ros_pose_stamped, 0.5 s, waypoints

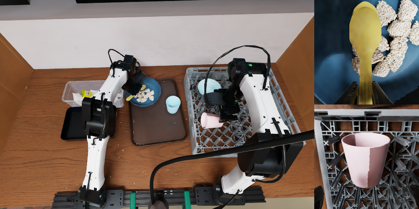R 312 -264 211, -1 12 -99, 100 -1 -2, 91. L 515 115 75, 19 -12 -97, -61 -80 -2, 14. Camera -13 2 849, 50 -1 -87, -3 -100 -1
right_pose: {position: {x: 0.3116, y: -0.2645, z: 0.2107}, orientation: {x: -0.710, y: -0.702, z: -0.036, w: 0.047}}
right_gripper: {position: 0.0914}
left_pose: {position: {x: 0.5152, y: 0.1147, z: 0.0755}, orientation: {x: 0.941, y: -0.319, z: 0.110, w: 0.024}}
left_gripper: {position: 0.0136}

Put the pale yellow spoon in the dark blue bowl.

right_gripper: {position: 0.0910}
left_pose: {position: {x: 0.5317, y: 0.1175, z: 0.0690}, orientation: {x: 0.940, y: -0.317, z: 0.122, w: 0.025}}
left_gripper: {position: 0.0000}
